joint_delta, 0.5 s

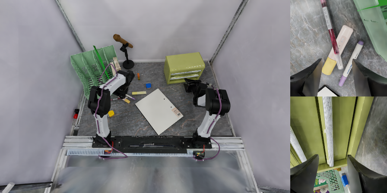R joints -8 111 37 58 -15 85, 465 -287 74, 95 14 -27, -27 -4 -96, 49. L joints -22 113 88 -72 -29 -104, 347 223 69, 9 49 -87, 98 -17 0, 48. Camera -165 7 948, 49 3 -87, 1 -100 -3

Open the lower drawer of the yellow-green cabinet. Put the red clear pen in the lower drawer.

R509534562467508502501 L500500502507498500501
